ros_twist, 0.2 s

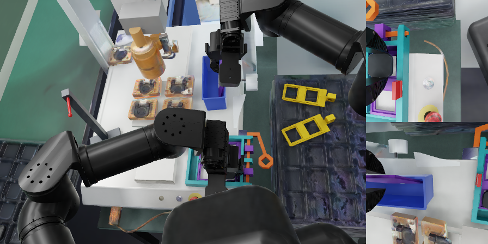R 600 -135 152, 23 7 -97, 29 95 14, 21. L 350 -59 42, 10 -9 -99, 37 93 -5, 37. Camera -1 -9 967, 50 3 -86, -25 -95 -18

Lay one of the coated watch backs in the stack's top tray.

right_twist: {linear: {x: 0.000, y: 0.000, z: 0.000}, angular: {x: 0.00, y: 0.00, z: 0.00}}
right_gripper: {position: 0.022}
left_twist: {linear: {x: -0.008, y: -0.019, z: 0.144}, angular: {x: -0.61, y: 0.33, z: 0.23}}
left_gripper: {position: 0.000}
